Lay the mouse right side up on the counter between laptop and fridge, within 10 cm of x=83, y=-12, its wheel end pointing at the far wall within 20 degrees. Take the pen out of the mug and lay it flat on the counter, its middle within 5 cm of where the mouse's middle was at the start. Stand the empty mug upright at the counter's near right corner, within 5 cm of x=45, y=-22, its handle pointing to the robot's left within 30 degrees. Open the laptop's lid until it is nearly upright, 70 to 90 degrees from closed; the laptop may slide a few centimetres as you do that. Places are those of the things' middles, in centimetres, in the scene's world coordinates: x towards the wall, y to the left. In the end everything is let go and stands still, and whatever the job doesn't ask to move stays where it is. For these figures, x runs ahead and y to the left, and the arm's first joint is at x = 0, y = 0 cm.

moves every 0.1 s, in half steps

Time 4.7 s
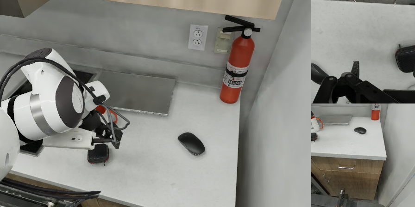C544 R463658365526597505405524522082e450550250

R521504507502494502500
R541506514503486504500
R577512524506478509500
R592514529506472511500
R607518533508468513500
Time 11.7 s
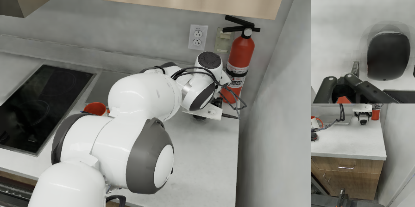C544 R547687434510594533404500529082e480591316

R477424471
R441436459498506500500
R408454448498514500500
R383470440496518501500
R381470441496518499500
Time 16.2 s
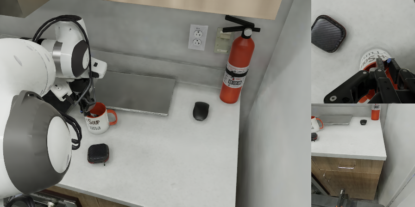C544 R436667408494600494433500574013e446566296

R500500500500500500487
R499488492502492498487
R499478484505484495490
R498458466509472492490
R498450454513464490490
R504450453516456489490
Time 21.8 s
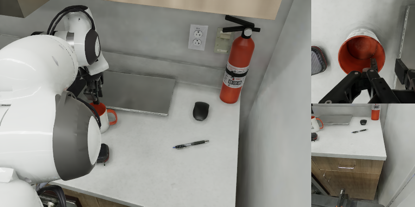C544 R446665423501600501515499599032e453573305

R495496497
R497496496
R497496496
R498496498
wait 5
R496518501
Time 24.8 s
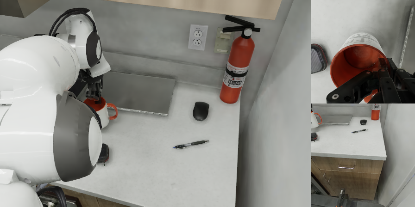C544 R447665421500600500507500600005e454571303

R553480441500442500495
R567500428500434500495
R569496428500432500495
R563492427500434500495
R563496427502434502495
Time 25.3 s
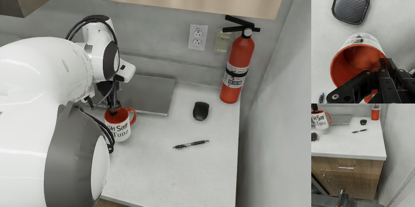C544 R464664403500600499448501585005e460561289

R570498422502434502495
R575496415502434502495
R575494413500434500495
R573496413502434500495
R575498415502434502495
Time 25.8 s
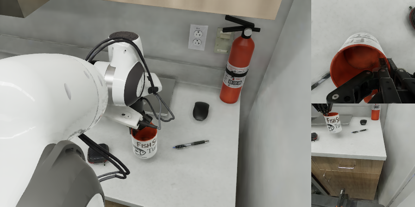C544 R484664381500600499407501538005e462554273

R577498416502434502495
R579496416500434502495
R578498420502434500495
R582500422502434500495
R584502421502434500495
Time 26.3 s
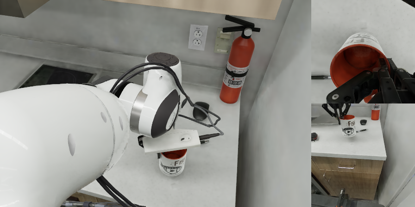C544 R506665360500600499403500476005e463551259

R586500421500434500495
R587500423500434500495
R581506428502436500495
R576510431502436502495
R566516445502454500495
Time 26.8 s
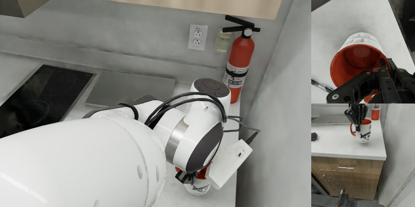C544 R526667342500600499431499428005e464550253

R557520454500472500495
R547526466500480500495
R543532469500484500495
R531524481502490500495
R513516492
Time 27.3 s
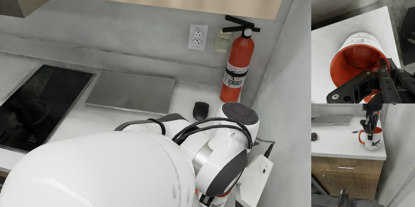C544 R538674332500600499445499417005e468551255

R500510502
R500510502
R500506502
hold
hold
hold
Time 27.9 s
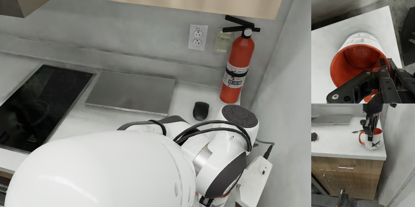C544 R538676332500600499445499416005e468551256

R500500500500498500521
R498498500500498500521
R498480500500500500520
R500460500500500500511
R498432502
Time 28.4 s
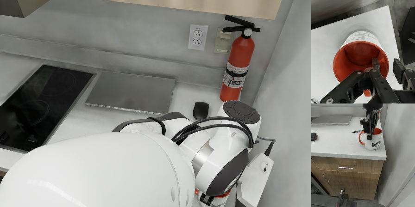C544 R538671332500600500446500416026e467551254

R495422505
R470446541504496497500
R449474573506492497500
R429500601507490495500
R430502607509490494500
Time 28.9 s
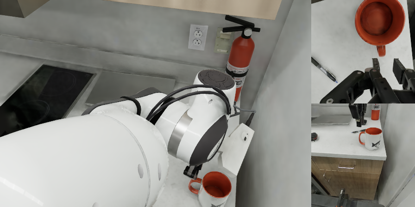C544 R527662349502600505451505413026e465550254

R430504607510490496500
R428508607510490496500
R431512609510490496500
R431514609510490496500
R430516607508488497500
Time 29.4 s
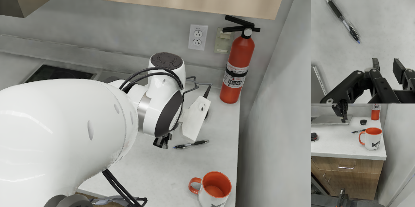C544 R507666377504599514461514409026e465552267

R431518611510488496500
R429520611510490496500
R431518609510490496500
R431516609509490494500
R433516608509490494500
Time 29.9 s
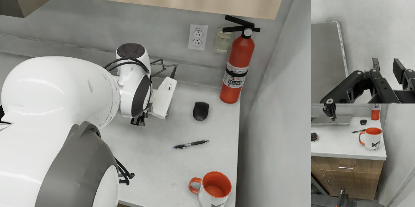C544 R487671405506597523472524407026e464559285

R431520609509490494500
R433522610510490496500
R438534601508492497500
R444546592504494497500
R464544565
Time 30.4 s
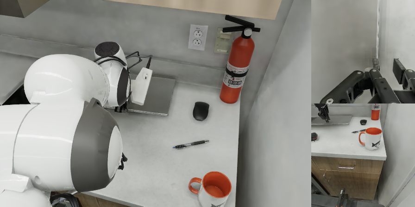C544 R470682430506595529480530407026e461571303

R477534544
R495510517
R499496508
R502492502
R502494500
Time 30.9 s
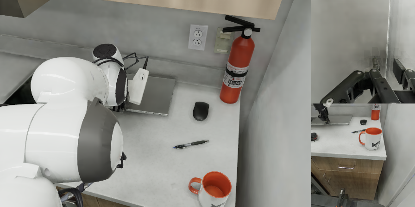C544 R468685434506595530480530407026e461575308

R502494500
R502494500
R502496500
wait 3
R501504504
R501510506
R501510506
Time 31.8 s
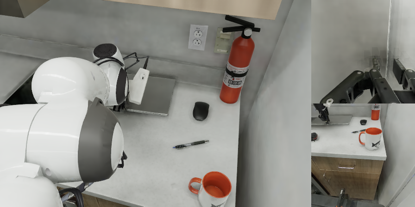C544 R469686434506595529480530407026e461575308

R501510506
R501510504
R501514504
R499514504
R498512502
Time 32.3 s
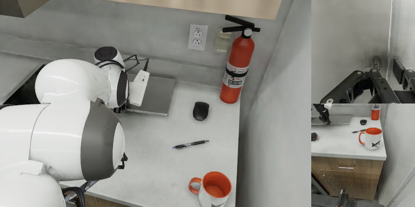C544 R469688435506595529480530407026e461577310

R500500500
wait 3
R501500504
R501498506
R502498510
R501500508
R502502510
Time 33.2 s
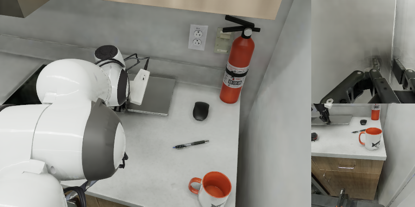C544 R469688436506595530480530407026e461578310

R501502508
R502498510
R502494510
R502490512
R502486514
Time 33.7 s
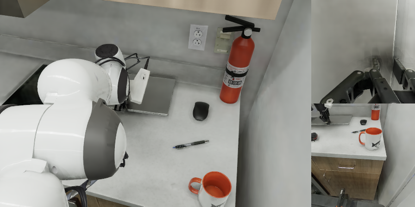C544 R469688437506596528480529406026e461578311

R503484516
R503480516
R503480516
R503478516
R503476516
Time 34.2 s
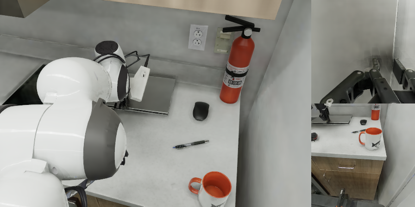C544 R469686437506596528480529406026e461578310

R503476516
R503474516
R502474514
R504478513
R504486512
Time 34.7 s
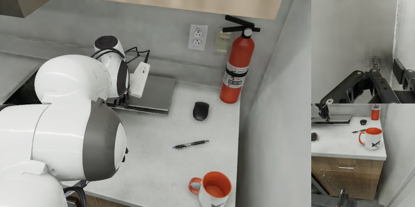C544 R469682438506596528480529406026e461577310

R502492512
R502492512
R502492512
R502492512
R502492512
R502492512
R502494510514498500519
R501496508524498498519
R500500502536498498516
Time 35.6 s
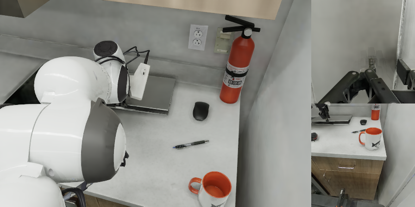C544 R469681440506592539481539410041e461575308

R498508490538500496507
R500512490538498496500
R500510498538498496500
R505502515538498496500
R508496525539498493500
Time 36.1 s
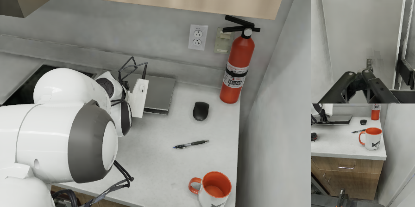C544 R470682441508573568484568429044e459575308

R503488518524498496500
R503478508508500499500
R506448509502502498500
R506434511506500497500
R508422521510500498500
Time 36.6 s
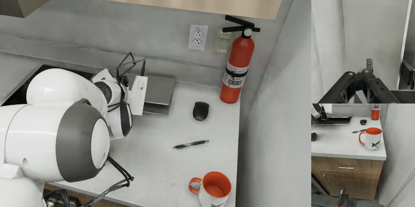C544 R470673443509566574486575435044e456574307

R509418527510500498500
R512410538510502496500
R514410546510502496500
R515416556512502496500
R519420564512502496500
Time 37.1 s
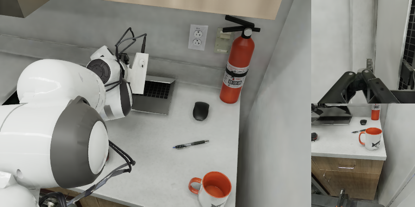C544 R472652453511560580487580442044e457572304

R520430570511504494500
R520438572509504494500
R518448574510502496500
R518456574510502496500
R518466572510502496500
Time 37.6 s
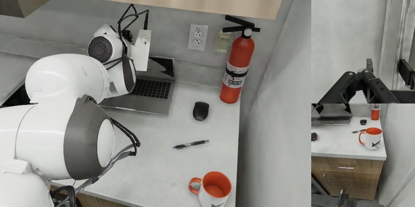C544 R476638470514552584489585449044e458578311

R517472566508504497500
R513480557508502497500
R512484551506502497500
R510490539506502497500
R509492531
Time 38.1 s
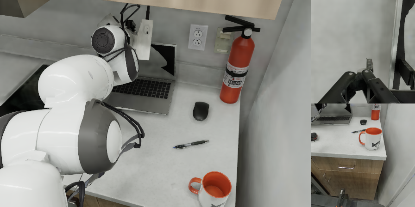C544 R479634482517548586490588453044e458588318

R505496515
R503498508
hold
hold
R496500476500502500538
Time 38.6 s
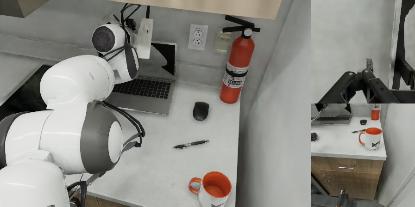C544 R479634483518548586490588453045e458588318

R492502451500502500538
R479504412500500500536
R474504391500500500527
R477504386500500500517
R476504392500500500508
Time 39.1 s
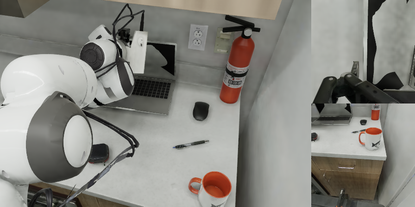C544 R474634461518548586490588453082e450573306

R481504424
R489502447
R496500478
R501498492
hold
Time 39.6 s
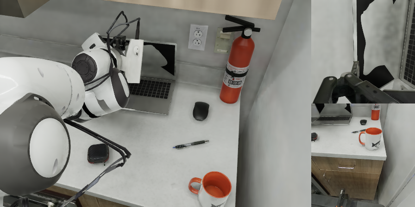C544 R472635452518548586490588453082e446568299

hold
hold
hold
hold
hold
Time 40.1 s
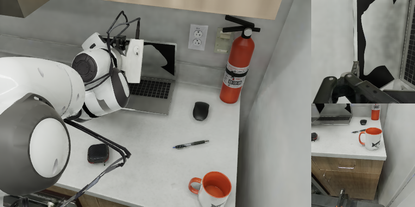C544 R472635452518547586490588454082e446568299

hold
hold
hold
hold
hold
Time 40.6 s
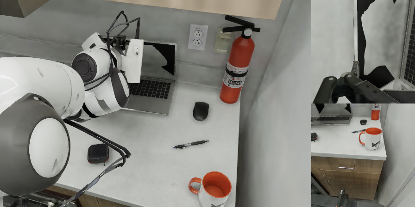C544 R472635452518547586490588454082e446568299

done
